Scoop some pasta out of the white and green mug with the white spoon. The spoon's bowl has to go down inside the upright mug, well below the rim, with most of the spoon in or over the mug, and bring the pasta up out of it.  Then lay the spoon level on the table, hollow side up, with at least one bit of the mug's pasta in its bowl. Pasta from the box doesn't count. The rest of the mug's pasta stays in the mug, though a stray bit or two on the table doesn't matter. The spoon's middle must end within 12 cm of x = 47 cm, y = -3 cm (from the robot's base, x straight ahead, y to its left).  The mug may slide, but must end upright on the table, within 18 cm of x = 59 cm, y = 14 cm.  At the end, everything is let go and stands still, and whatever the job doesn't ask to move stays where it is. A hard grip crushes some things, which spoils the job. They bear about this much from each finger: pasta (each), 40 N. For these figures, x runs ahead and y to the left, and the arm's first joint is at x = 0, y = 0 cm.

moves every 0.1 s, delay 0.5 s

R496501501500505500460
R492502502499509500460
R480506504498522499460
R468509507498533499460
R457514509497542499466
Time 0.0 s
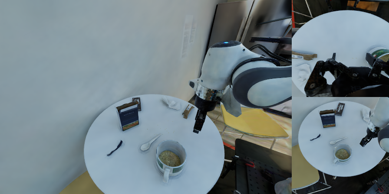C533 R555606345500600505451505413088e656501290

R451518510495547499476
R449522511494550500486
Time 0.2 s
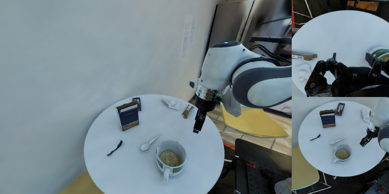C533 R555607345500600505449505414075e656501290

R448524512494551500500
R449525512495552501500
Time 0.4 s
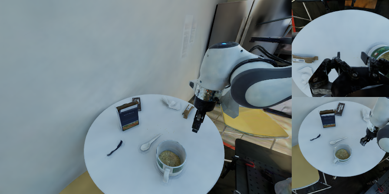C533 R553608346501600505437504422054e653501292

R449524511495552502500
R449524510495552502500
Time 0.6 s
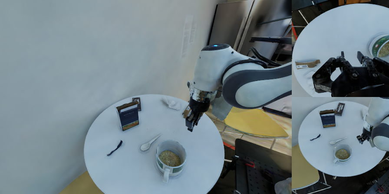C533 R548610346502600503421504438034e647501295

R449523509495552503500
R448522510495552503500
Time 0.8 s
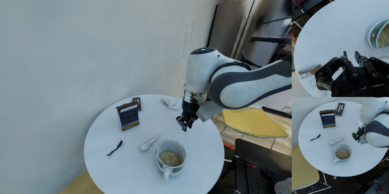C533 R542613348503600500408503460030e640502299

R448522509495552503500
R451519508495549503500
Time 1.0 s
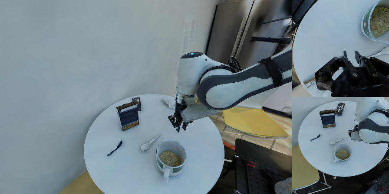C533 R536617349502600498401502485030e633503303

R454516507496545503500
R460512506497531502500
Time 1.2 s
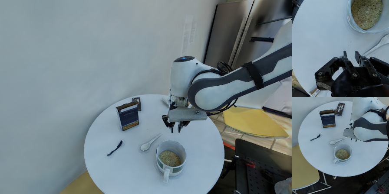C533 R530621350500600496401501511030e628505306

R465508506498519501500
R475504505498510501500
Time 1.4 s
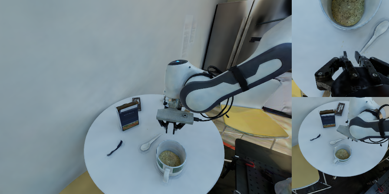C533 R524624352497600495407500537030e623507310

R483501504499506501500
R489500503499504501500
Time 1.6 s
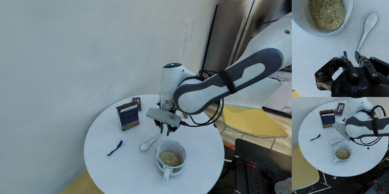C533 R518627352495600494418499557030e618510312

R492498501499503501500
R493498501
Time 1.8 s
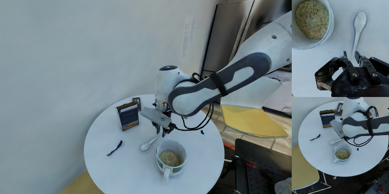C533 R513629353494600494425500566030e615512314

R494498500
R495499500
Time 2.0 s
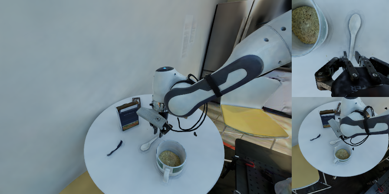C533 R511630353493600494427500568030e613513314

R497500500
hold
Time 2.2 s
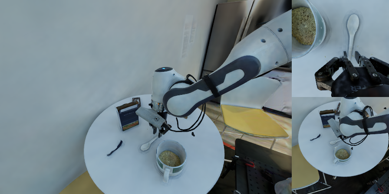C533 R511630354493600494427499569030e613513315

hold
hold
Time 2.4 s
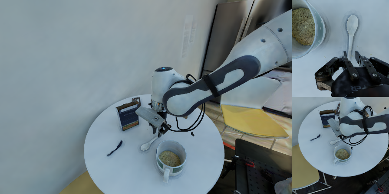C533 R510630354493600493428499569030e613513315

hold
hold
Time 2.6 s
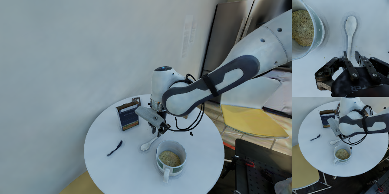C533 R509630354492599493429499570030e612513315

hold
R500504499500501499500
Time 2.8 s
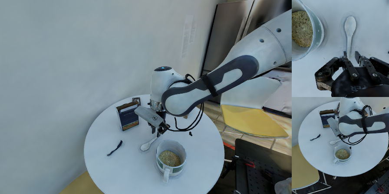C533 R509630354492599493429499570030e612513315

R500509499
R500513499
R500515500
R499514502
R498512502
R498509502
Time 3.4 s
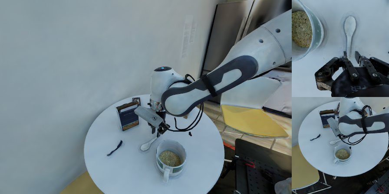C533 R509630354492599493429500571030e612514315

R498507502
R498505502
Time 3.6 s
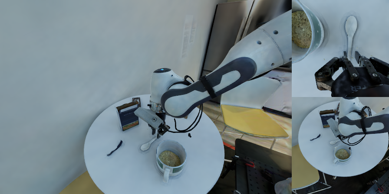C533 R509632353493599492429501571030e611514315

R499503502
R499502502
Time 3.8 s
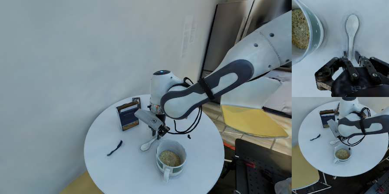C533 R509634353494599492429501571030e610515316

R499501502
R499501502
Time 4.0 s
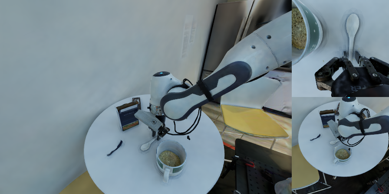C533 R509635353494599492430501571030e610515316

R499501501
hold
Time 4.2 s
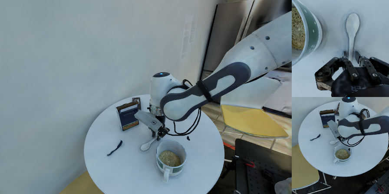C533 R509636353494599492430501571030e609515316

hold
hold
R502501500
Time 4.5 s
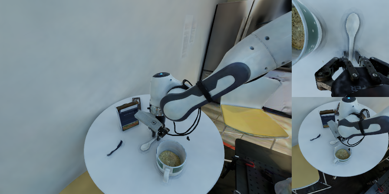C533 R509636353494599492430501571030e609515316

R502501500
R502500500
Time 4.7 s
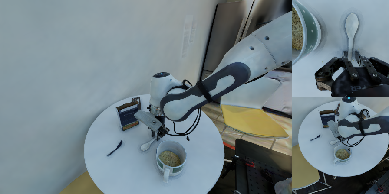C533 R508636354493599492430500571030e609516316

R502500500
R502500500500500500470
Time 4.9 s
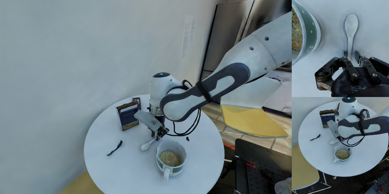C533 R508636354493599493430500571030e609516316

R502500500500500500470
R503500500500500500473
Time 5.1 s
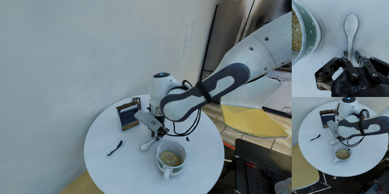C533 R508636354493599493430500571030e609516316

R503500499500500500483
R503500499500500500491
R503500499500500500491
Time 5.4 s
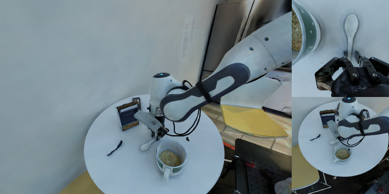C533 R508636354492599493430500571028e609516316

R504492499500500499491
R504484499
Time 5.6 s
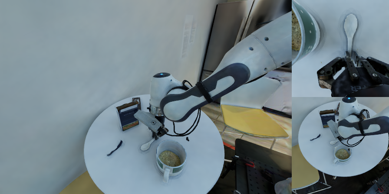C533 R508636354492599493430500571010e609516316

R508462495504500495491
R512441491509500491491
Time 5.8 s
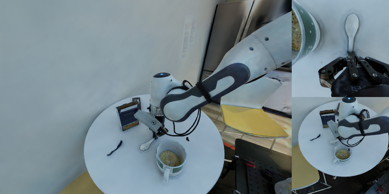C533 R508636354492599493430499571010e609516316

R520424480513501486491
R525415471515501484491
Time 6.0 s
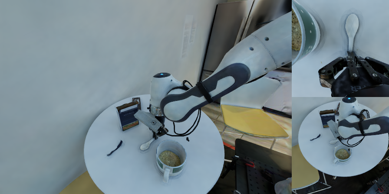C533 R508636354492599493430499571010e609515316

R533419462516501483491
R540427458517501483491
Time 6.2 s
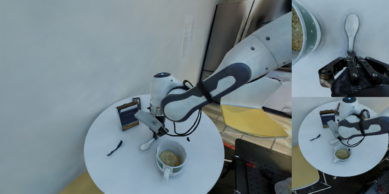C533 R509635354493600494430499571010e610514315

R542444458516501484491
R543457458514501485491
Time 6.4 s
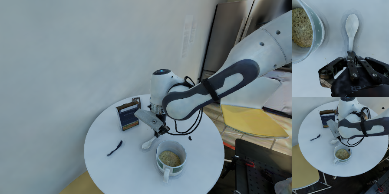C533 R512627352499600500429499571010e614512312

R535473468511501488491
R528484477508501491491
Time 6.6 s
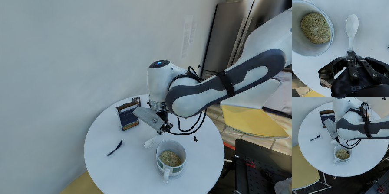C533 R516615346507599508429500571010e618509307

R517490489505501495491
R510493497503501497491
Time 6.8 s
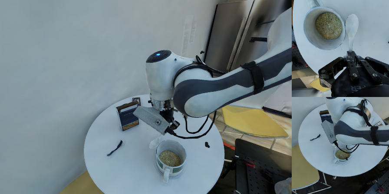C533 R522605339516597517429499571010e623506303

R505492500
R503491501
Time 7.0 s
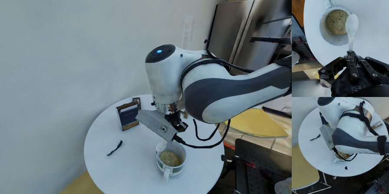C533 R527601332522595523429500571010e626505300

R503491500
R502491500
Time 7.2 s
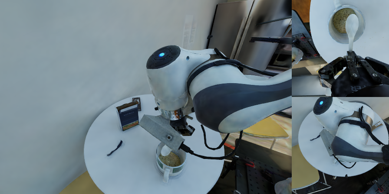C533 R530600330525593525429500571010e627504299

R501491500
R500493499
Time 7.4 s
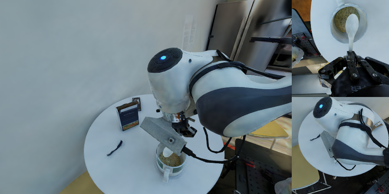C533 R531601330525593526430499571010e628504298

R498495500
R497498501
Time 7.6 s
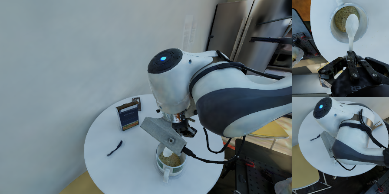C533 R531601330526593526430499571010e628504298

R497500501
R498501501
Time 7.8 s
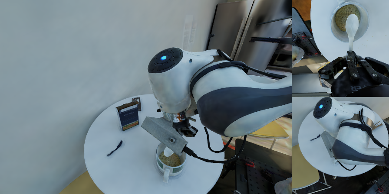C533 R532600330526593527430499571010e628504298

R498502500
R498502500
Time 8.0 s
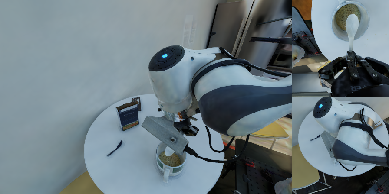C533 R533598329526593527430499571010e629504298

R498502500
R498502500
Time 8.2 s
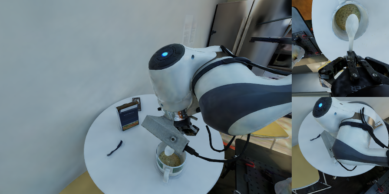C533 R532598330526593527430499571010e629504298

R498502500
R498501500
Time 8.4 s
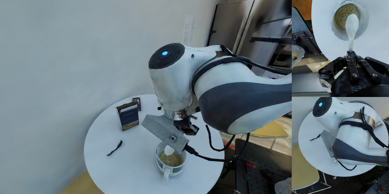C533 R532598330526593527430499571010e629504298

hold
hold
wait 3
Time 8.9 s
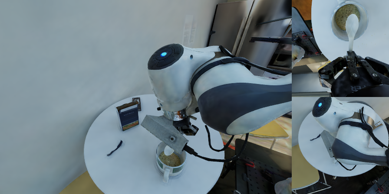C533 R532598330526593527430499571010e628504298

R502502500502500497491
R503504501504500495491
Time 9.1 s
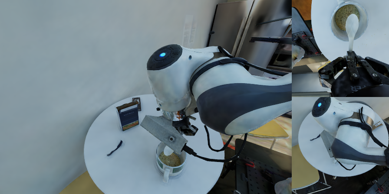C533 R532598330527593527430499571010e628504298

R503508503511500489491
R502512503516500484491
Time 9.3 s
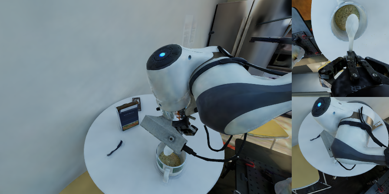C533 R532598330527593527430499571010e628504298

R499515501520500481491
R495517499521500479491
R492517498522501478491
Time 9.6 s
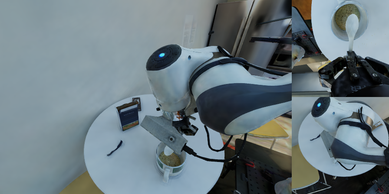C533 R533598330528592528430500571010e627504298

R490515498522501478491
R487519495521501480491
